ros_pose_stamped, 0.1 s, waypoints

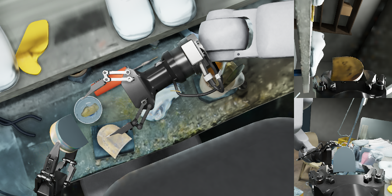R 251 52 310, -17 97 -19, 96 20 17, 87. L 231 121 296, 72 -61 33, -18 29 94, 82. Camera 118 -4 1024, 18 -7 -98, -36 -93 0
right_pose: {position: {x: 0.2511, y: 0.0518, z: 0.3098}, orientation: {x: -0.442, y: -0.631, z: -0.452, w: 0.450}}
right_gripper: {position: 0.0868}
left_pose: {position: {x: 0.2310, y: 0.1210, z: 0.2963}, orientation: {x: 0.513, y: 0.270, z: 0.304, w: 0.756}}
left_gripper: {position: 0.0819}

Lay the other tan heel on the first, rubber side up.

right_pose: {position: {x: 0.2516, y: 0.0517, z: 0.3093}, orientation: {x: -0.444, y: -0.628, z: -0.453, w: 0.450}}
right_gripper: {position: 0.0878}
left_pose: {position: {x: 0.2311, y: 0.1212, z: 0.2968}, orientation: {x: 0.515, y: 0.270, z: 0.304, w: 0.755}}
left_gripper: {position: 0.0658}
